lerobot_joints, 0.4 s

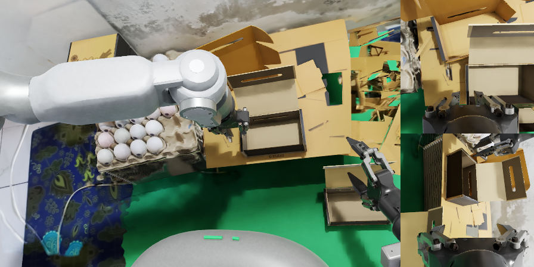R joints -35 5 -58 112 -18 -7 27, 369 -255 271, 74 47 -48, 51 6 86, 96. L joints 161 72 -104 -88 -163 7 -69, 430 -16 249, 5 1 -100, 12 -99 0, 26. Camera 161 -203 1006, 32 33 -89, 10 -94 -32
{"right_j1.pos": -34.9, "right_j2.pos": 5.4, "right_j3.pos": -57.9, "right_j4.pos": 112.4, "right_j5.pos": -17.5, "right_j6.pos": -6.9, "right_j7.pos": 27.2, "right_grip.pos": 100, "left_j1.pos": 161.3, "left_j2.pos": 72.3, "left_j3.pos": -103.7, "left_j4.pos": -87.6, "left_j5.pos": -163.3, "left_j6.pos": 6.9, "left_j7.pos": -69.0, "left_grip.pos": 27}

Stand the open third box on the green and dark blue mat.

{"right_j1.pos": -35.4, "right_j2.pos": 5.6, "right_j3.pos": -58.4, "right_j4.pos": 111.8, "right_j5.pos": -18.0, "right_j6.pos": -6.9, "right_j7.pos": 28.7, "right_grip.pos": 100, "left_j1.pos": 161.5, "left_j2.pos": 72.6, "left_j3.pos": -103.7, "left_j4.pos": -87.4, "left_j5.pos": -163.3, "left_j6.pos": 6.8, "left_j7.pos": -69.0, "left_grip.pos": 26}
